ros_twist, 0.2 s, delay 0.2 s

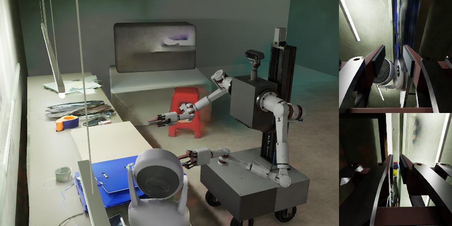R 707 -201 34, 100 4 -1, 1 -1 100, 11. L 770 415 55, 98 18 9, 8 2 -100, 33. Base. Camera 1435 1906 913, -36 -87 -34, -92 38 0

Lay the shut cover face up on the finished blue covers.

right_twist: {linear: {x: 0.000, y: 0.000, z: 0.000}, angular: {x: 0.00, y: 0.00, z: 0.00}}
right_gripper: {position: 0.010}
left_twist: {linear: {x: -0.004, y: -0.002, z: -0.007}, angular: {x: 0.02, y: 0.03, z: 0.00}}
left_gripper: {position: 0.034}
cmd_vel: {linear: {x: 0.000, y: 0.000}, angular: {z: 0.00}}
